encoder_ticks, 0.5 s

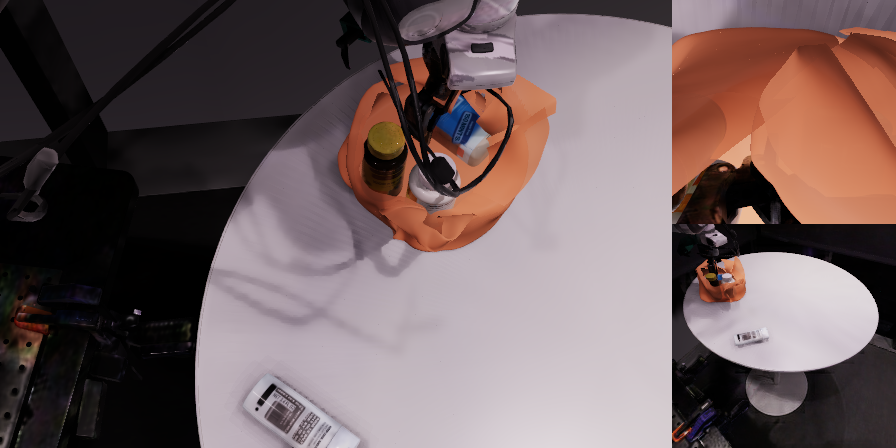R joints 33 43 1 -95 1 136 66, 567 368 30, 0 -3 -100, 54 84 -2, 79. Camera 505 -135 801, -5 41 -91, 99 13 0
2424,2533,2057,965,2059,3597,2797,79

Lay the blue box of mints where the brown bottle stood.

2428,2547,2053,975,2083,3611,2791,79
